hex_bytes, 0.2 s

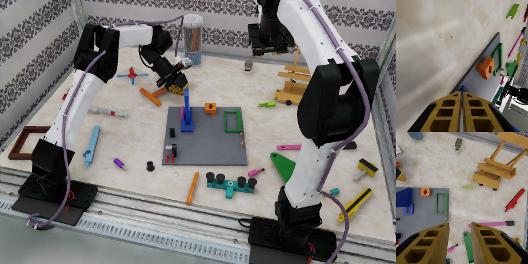R 175 461 757, 10 84 54, 99 -11 -2, 25. L -51 709 912, 64 69 -34, 58 -72 -37, 0. Camera 755, 0 70 71, 100 1 0

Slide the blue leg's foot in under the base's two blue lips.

7F193B7487D97F97EEBA28097F48377FD7F87F9FFF
